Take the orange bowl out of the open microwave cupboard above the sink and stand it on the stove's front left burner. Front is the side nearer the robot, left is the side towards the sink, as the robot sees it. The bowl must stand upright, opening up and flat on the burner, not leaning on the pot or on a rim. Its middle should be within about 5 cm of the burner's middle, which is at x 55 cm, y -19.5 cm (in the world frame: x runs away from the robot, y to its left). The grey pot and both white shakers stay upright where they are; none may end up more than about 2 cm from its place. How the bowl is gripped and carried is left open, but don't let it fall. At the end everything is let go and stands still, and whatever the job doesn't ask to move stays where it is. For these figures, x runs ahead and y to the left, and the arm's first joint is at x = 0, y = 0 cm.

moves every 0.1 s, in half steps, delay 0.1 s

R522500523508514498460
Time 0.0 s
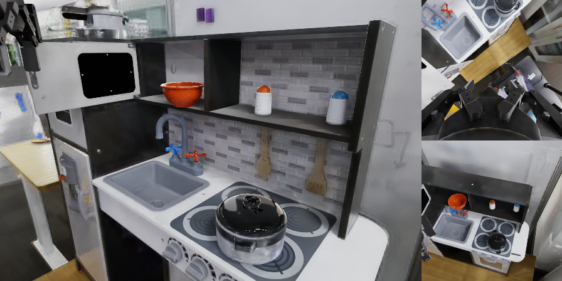C518 R426507349499600499519499402085

R544498548514526496460
R566498571522540494460
R582498585527550492490
R591498594530554493465
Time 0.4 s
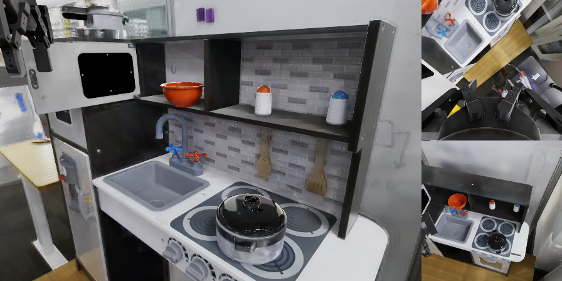C518 R432507355501600505508505400059

R595498599532558492480
R596498601532558492493
R597498603532558492493
R597500603532558492500
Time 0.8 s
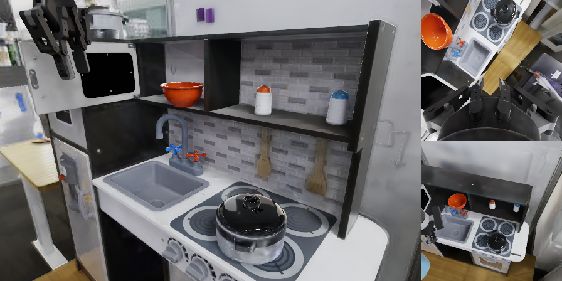C518 R443507367508598517484518403038

R595500603532558492500
R595502603532558492500
R593506604532558492500
R594510606532558492500
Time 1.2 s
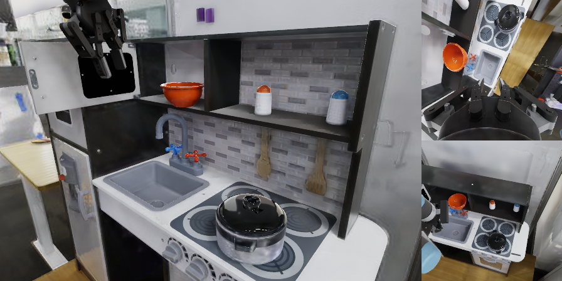C518 R455506379517595527463531413038

R592514607532558492500
R581520597528548494500
R571524586522538494500
R549520561514524498500
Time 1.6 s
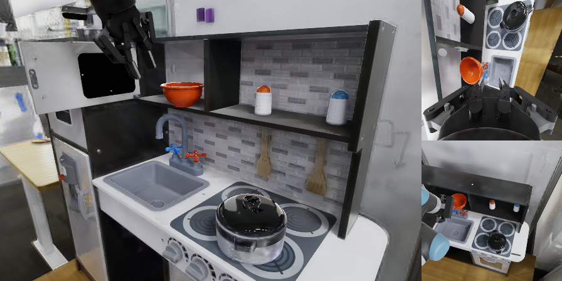C518 R466508391527590533446543428038

R532514540508514498500
R517510523504506500500
R508506512
R503504505
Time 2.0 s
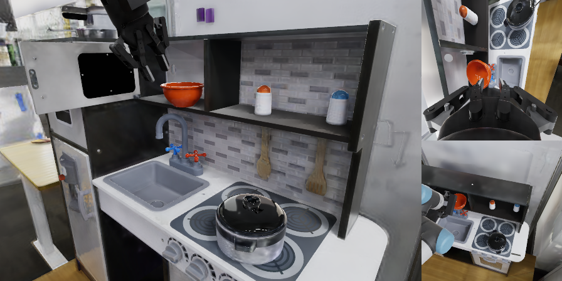C518 R469509396530589535442546432038

R501504502
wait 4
R510522511501500497500
R519542522503500496500
R527562534
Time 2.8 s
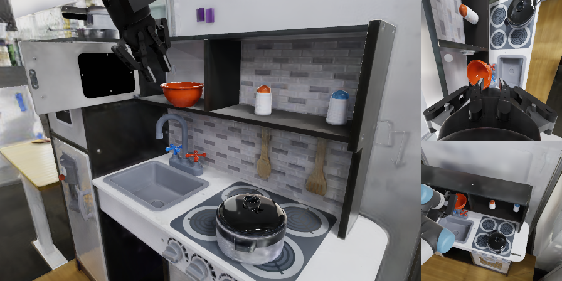C518 R470511397530589535442546433038

R532574540
R530572537
R526564532
R518546520500502500462
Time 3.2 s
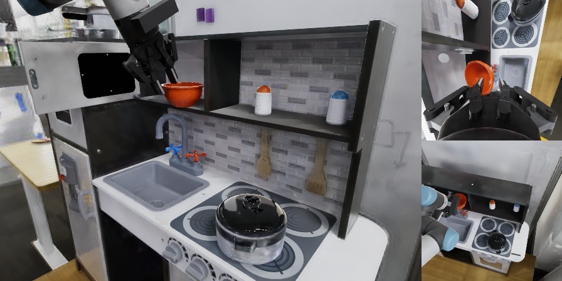C518 R474519402531588536443548433038

R510530513500502500462
R505518506500502500462
R503510501
R500506500500500500474
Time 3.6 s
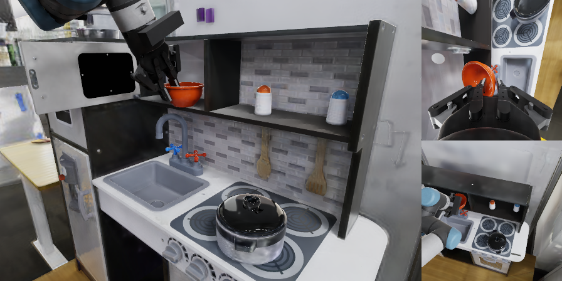C518 R475522404531588537443548434012

R499504498500500500488
R499502498500500500492
R499502498500500500492
R499500498500500500492
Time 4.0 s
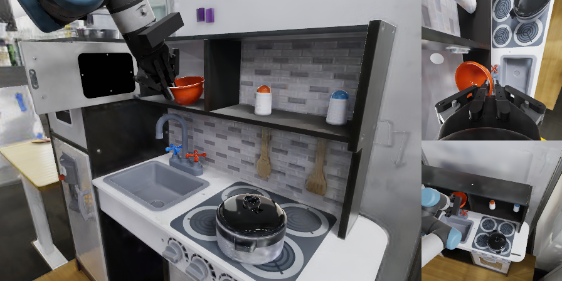C518 R475523404531588537443548434008

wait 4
R489490481
R476484463
R454484425
R434484392
R434506363496500502492
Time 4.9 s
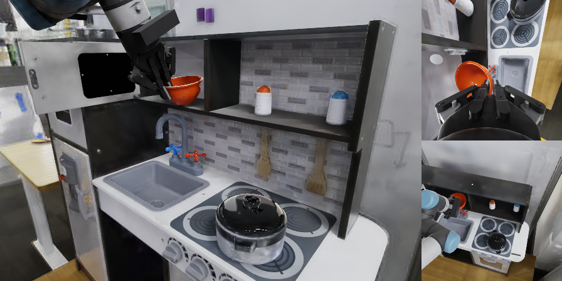C518 R472521398531588537443548434008

R438528344493500503492
R477568352490500507492
R513602368486500509492
R547630389485500511492
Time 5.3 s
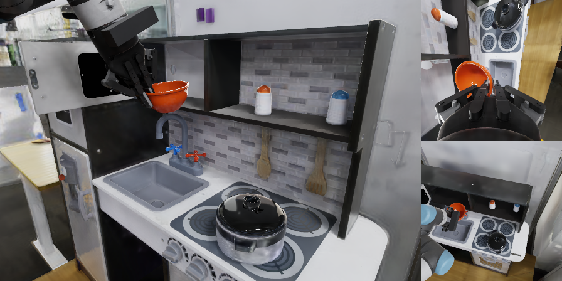C518 R466526380530589534442545432008

R572646404485500511493
R584658414484500512493
R589664421484500512493
R579666432487500510493
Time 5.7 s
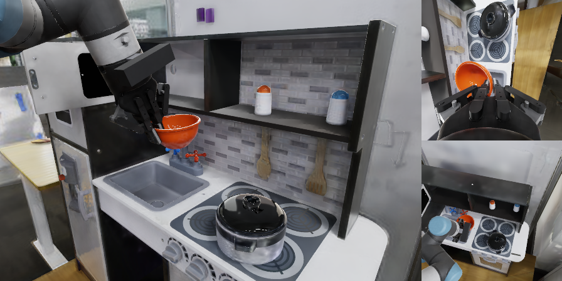C518 R475543369525593528440538429008

R568668444491500509493
R550654456494500505493
R536640468
R523612478
